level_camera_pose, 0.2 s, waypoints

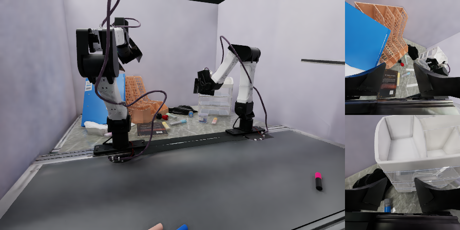R 225 137 1222, 25 9 96, 96 9 -26, 87. L -221 -40 937, -14 28 95, 81 -52 28, 87. Camera 307, 0 24 97, 100 0 0
R556534556525509596596509474087 L445490484486528595581448528087

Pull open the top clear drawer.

R557536557524510597597508475087
